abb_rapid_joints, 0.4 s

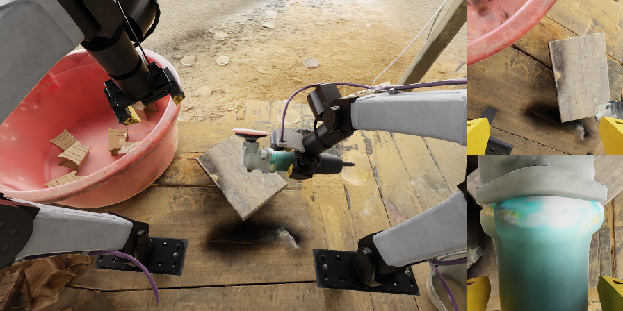R joints 18 90 50 -36 -24 -71, 262 -105 238, 7 45 -89, 100 1 9, 74. L joints -15 76 87 -85 -6 -46, 248 212 439, 29 3 -96, 52 -85 13, 78. Camera -79 8 751, 56 7 -82, 8 -100 -4
T_ROB_R: MoveAbsJ [17.8,90.2,49.5,-36.0,-23.9,-70.8], vmax, fine, tool0;
T_ROB_R: g_MoveTo 73.8;
T_ROB_L: MoveAbsJ [-14.6,75.9,86.7,-84.7,-5.9,-46.2], vmax, fine, tool0;
T_ROB_L: g_MoveTo 77.8;

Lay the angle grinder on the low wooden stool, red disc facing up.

T_ROB_R: MoveAbsJ [28.1,95.6,48.5,-18.2,-23.8,-81.1], vmax, fine, tool0;
T_ROB_R: g_MoveTo 33.3;
T_ROB_L: MoveAbsJ [-25.0,79.1,80.8,-87.6,-5.9,-85.7], vmax, fine, tool0;
T_ROB_L: g_MoveTo 71.4;
